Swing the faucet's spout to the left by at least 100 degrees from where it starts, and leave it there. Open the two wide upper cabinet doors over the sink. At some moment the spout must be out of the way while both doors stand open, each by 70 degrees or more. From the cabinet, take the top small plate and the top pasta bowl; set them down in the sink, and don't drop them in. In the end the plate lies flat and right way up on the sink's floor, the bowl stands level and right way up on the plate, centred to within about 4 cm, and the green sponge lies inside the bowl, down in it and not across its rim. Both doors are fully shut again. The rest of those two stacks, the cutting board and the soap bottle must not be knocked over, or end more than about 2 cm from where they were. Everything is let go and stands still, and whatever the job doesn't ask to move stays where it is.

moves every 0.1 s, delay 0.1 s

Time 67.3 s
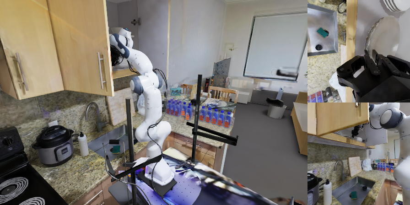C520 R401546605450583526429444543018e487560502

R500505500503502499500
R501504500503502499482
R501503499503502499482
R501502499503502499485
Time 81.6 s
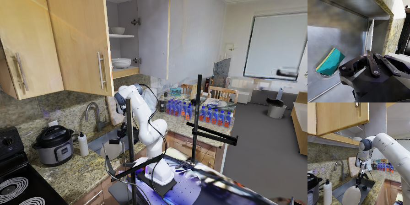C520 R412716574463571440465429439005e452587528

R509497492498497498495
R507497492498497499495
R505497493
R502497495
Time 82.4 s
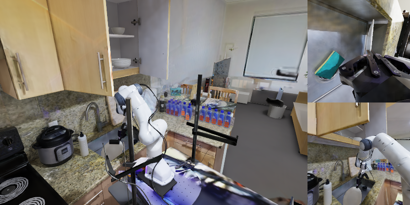C520 R415716572466570437466429439005e452587529

R500498499
R501513498
R503528497500499500495
R504535497
R504544499
R501548503
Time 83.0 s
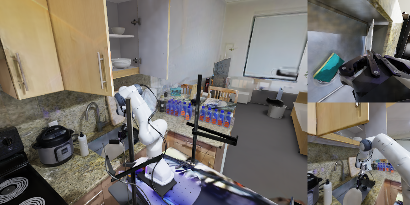C520 R416721570467569435467427439005e451589530

R498544506
R496539508
R496534510
R496532510
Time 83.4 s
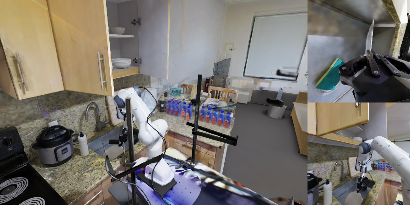C520 R417729569467569435467427440005e449594533

R496532510
R496533510
R497535509
R497537509e495526514
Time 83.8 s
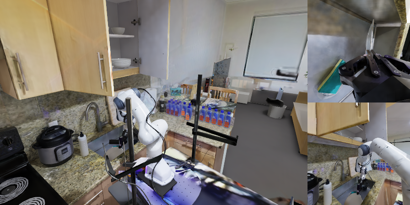C520 R416734569467569435467427440005e448598535

R498540509e495528515
R499543509
R500539509503501498495
R500540509503500498495
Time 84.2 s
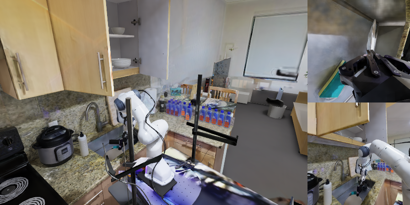C520 R416739569466567434468426441006e448602538

R500539509504500498495
R500539508504500498495
R501537508504501497495
R502537508504501497494
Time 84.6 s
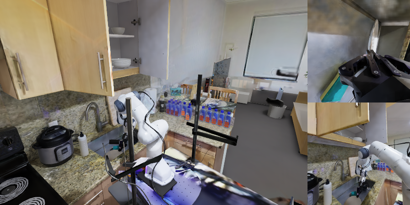C520 R415743569466567434469425441006e447605540

R502537508504501497494
R502538507504501497494
R502539507505501497494
R502537507505501497494
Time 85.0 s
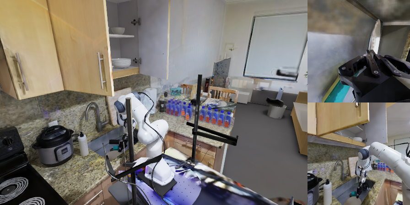C520 R415745570466566434469425441007e447607540

R503534507505501497494
R503532507505501497494
R503530507505501497493
R503529507504501497493
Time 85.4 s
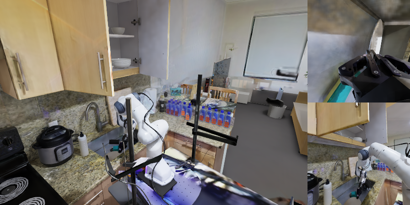C520 R415747570466567434469425441007e446609541

R503529507504501497493
R503526506504501497493
R503520504503500498493
R502510502
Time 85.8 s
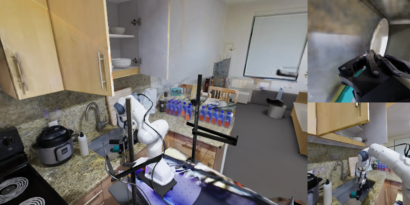C520 R415752571466569436467427440008e446611542

R501502501
hold
hold
hold
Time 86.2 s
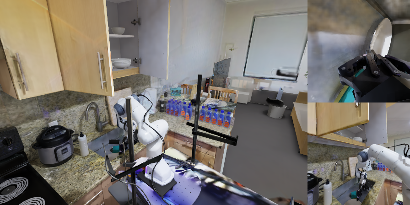C520 R415754571466569436467428439008e445612542

hold
R501501500500500499515
R501501500500500499515
R501501500500500499515
R501498498499500499506
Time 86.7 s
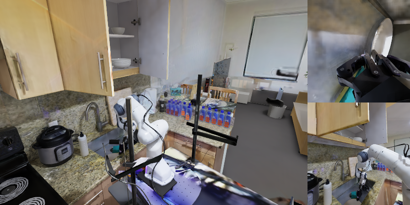C520 R415754572466570437467428438020e445612542

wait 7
R505490507
R510482515
R514461525500503498500
R516440531499506498500
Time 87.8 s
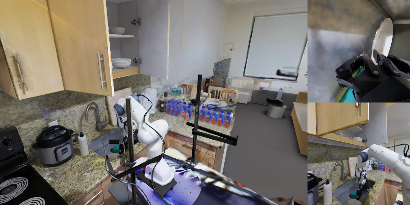C520 R417753576466572439466430437023e446611542

R513420528497510497493
R508428515496509498493
R506422510495511498494
R506419503494513497500
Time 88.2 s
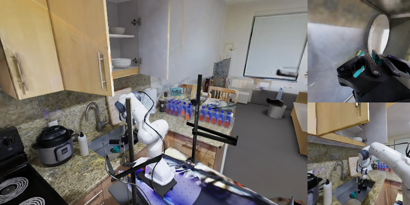C520 R419740587463574443459433438016e448605541

R506411502494516496500e533437476
R506427496494512497500e529447479
R505422494494514497500
R506419495494516497500
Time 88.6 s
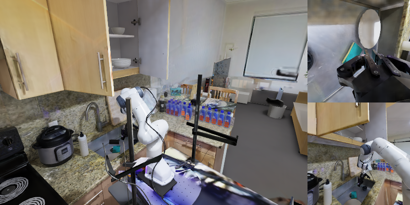C520 R418722593459575448449434445016e454594537

R507412497494519496500
R507428492495514497500
R506425491495514497500
R506423491495516497500
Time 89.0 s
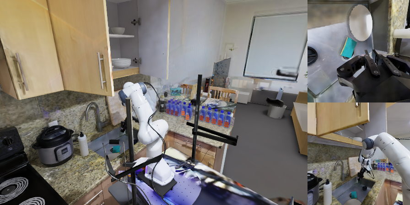C520 R418703598454576455438436455016e460583531

R507417495495518496500
R508410497495520497500
R509408498496520497500
R510408498496520497500
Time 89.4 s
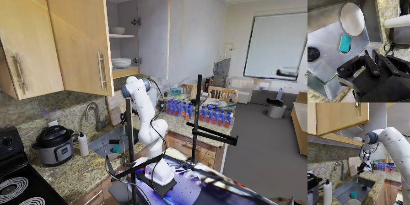C520 R418679604449578464428438469016e469572522

R511411498497520497500
R512413498497520498500
R513415498497520498500
R514416499497520498500
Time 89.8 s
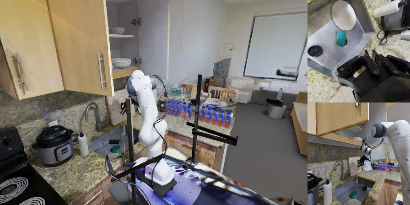C520 R419657608445579474422440483016e478565514

R514416501498519498500
R515416503498519498500
R515416503498519498500
R516418504498520498500
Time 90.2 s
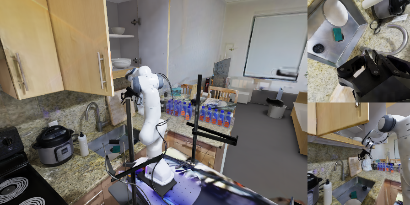C520 R421633613442580486419441499016e489561507

R517419504498520498500
R517420503497520498500
R517420503497520498500
R519421503497520498500
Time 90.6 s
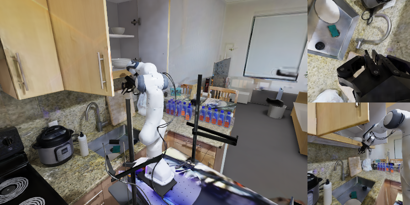C520 R423609618440580499420441515016e496559502

R520422502497520498500
R523423501497520498500
R524424500497521498500
R524424500497522499500
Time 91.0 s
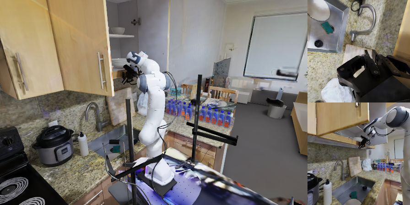C520 R426584622440579512426440530016e499559500

R523424501497523499500
R521426503498524500500
R519427506499526499500
R515432510501527499500
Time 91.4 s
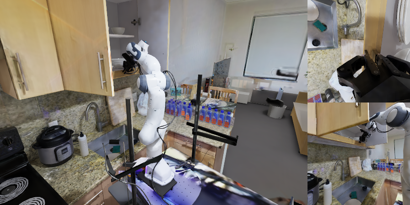C520 R428559624441576527437436544016e498558499

R512437513502528499500
R508443516503529498500
R506446519505530498500
R504449522507530498500
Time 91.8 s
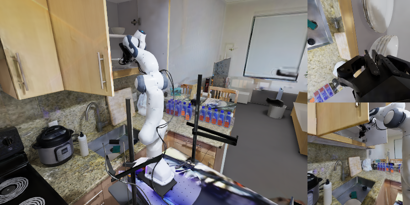C520 R428539627449573545451432555016e494559502

R503451523508530498500
R506468518505523498500
R510482512502515498500
R515494508500510498500
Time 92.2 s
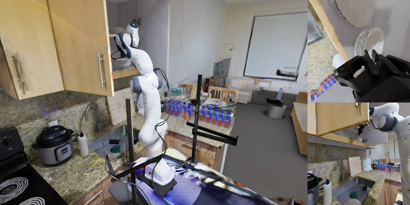C520 R424525631460569561465427559016e486561507

R520499504498507498500
R521501501498506498500
R521501499497505498500
R517502497497504498500
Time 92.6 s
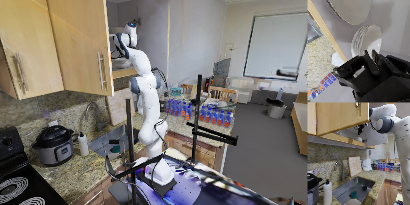C520 R425524634464568564467427560016e484562509

R510502497498502499500
R504502498
R500503499
R499503498
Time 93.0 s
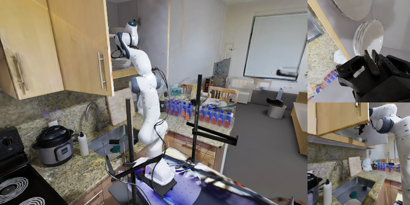C520 R429524633467569564468428562016e484562509

R498502498
R498502498
R498502498
R498502498
R499501498
hold
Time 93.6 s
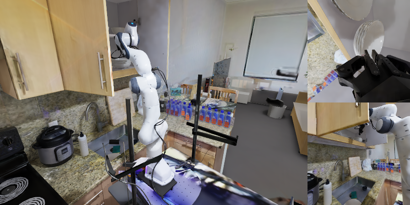C520 R428525633467570563467429562016e484562509

hold
hold
hold
hold
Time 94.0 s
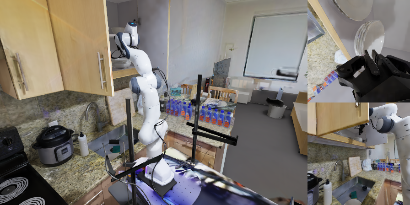C520 R428524633466570563468429562016e485562509

hold
R499500502
R499499502
R499499502
R500499502
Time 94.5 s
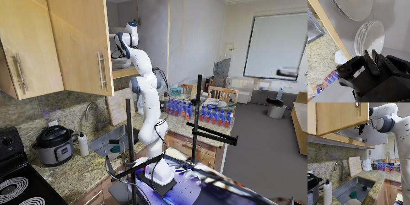C520 R428525633466570563468429562016e485562508

hold
hold
hold
R500510504498500499500
R500519506497500498500
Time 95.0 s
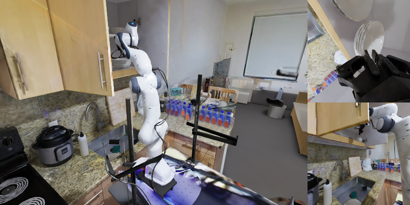C520 R428525633466570563468428562016e485562508

R500519506497500498500
R499518509
R497515509
R496513509
